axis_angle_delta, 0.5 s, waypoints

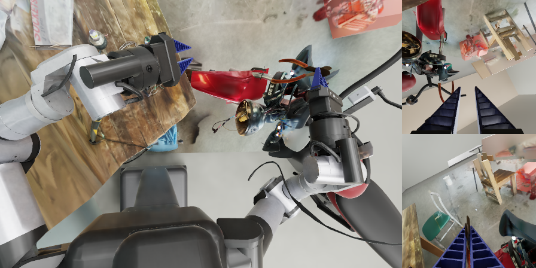R 462 -466 319, 96 -14 -25, -23 -90 -36, 8. L 502 -101 253, 44 -68 -58, 89 27 36, 26. Camera 300 -5 810, -3 -23 -97, 0 -97 23

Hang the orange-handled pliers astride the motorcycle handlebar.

right position: -9.8 -10.1 2.6; rotation: -0.35 0.14 -0.93 22.0; gripper: 0.0
left position: 0.0 0.0 0.0; gripper: 2.7
